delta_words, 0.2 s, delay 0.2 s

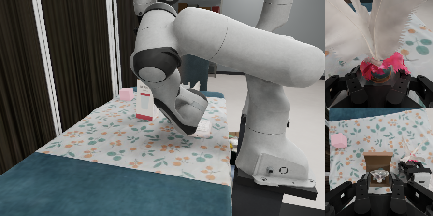R -54 83 1062, 10 91 39, 93 5 -36, 35. L 130 421 1102, 28 56 78, 94 0 -34, 64. Camera 437, 0 34 94, 100 0 0

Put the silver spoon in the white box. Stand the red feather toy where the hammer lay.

R left 8 down 70 away 1 tipleft 1 close 35 L left 5 up 15 near 19 tipaway 0 open 2
